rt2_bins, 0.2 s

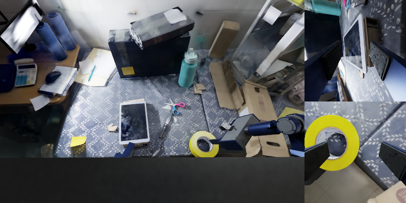R 356 -314 103, 24 24 -94, 71 -70 0, 85. L 294 98 89, 86 -28 -42, -42 5 -91, 45. Base. Head 0 57. Camera 120 2 776, 54 0 -84, 0 -100 0

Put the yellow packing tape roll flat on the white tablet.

0 128 128 128 128 128 128 0 129 128 148 122 108 124 108 128 128 128 128 128
